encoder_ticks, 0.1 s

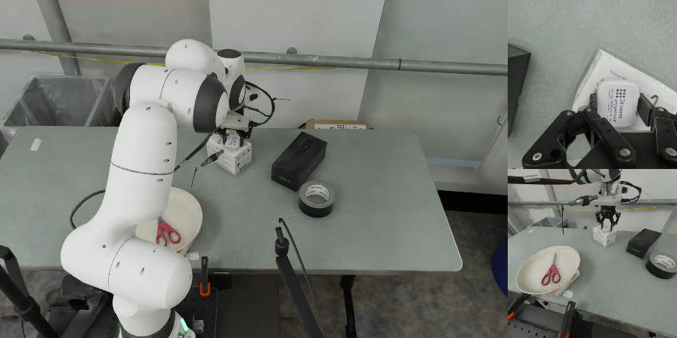R joints -21 37 7 -99 -5 137 1, 645 -174 102, 0 0 -100, 22 98 0, 51. Camera -421 -234 1116, 68 -1 -73, -1 -100 0
1810,2474,2123,917,1990,3606,2060,51

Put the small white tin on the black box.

1807,2465,2125,919,1993,3594,2054,11
